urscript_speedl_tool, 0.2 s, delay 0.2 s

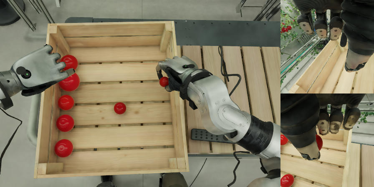R 78 524 192, -14 98 -16, 36 -10 -93, 23, tips -5 -85 134, -9 -123 138, 3 -89 86, 15 -87 85, 32 -94 83. L -173 466 183, 0 97 24, 84 -13 53, 42, tips -2 75 135, -2 131 137, 9 87 86, 22 90 85, 38 96 78. Camera 986, 3 95 30, 100 -3 0

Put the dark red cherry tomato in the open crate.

speedl(in_tool([-0.024, -0.031, 0.069, -0.09, 0.12, -0.08]), a=5) # right
rq_move(214) # right
set_thumb([0.000, 0.000, 0.000]) # right
set_index([0.000, 0.000, 0.000]) # right
set_middle([0.000, 0.000, 0.000]) # right
set_ring([0.000, 0.000, 0.000]) # right
set_little([0.000, 0.000, 0.000]) # right
speedl(in_tool([0.000, 0.000, 0.000, 0.00, 0.00, 0.00]), a=5) # left
rq_move(133) # left
set_thumb([0.000, 0.000, 0.000]) # left
set_index([0.000, 0.000, 0.000]) # left
set_middle([0.000, 0.000, 0.000]) # left
set_ring([0.000, 0.000, 0.000]) # left
set_little([0.000, 0.000, 0.000]) # left
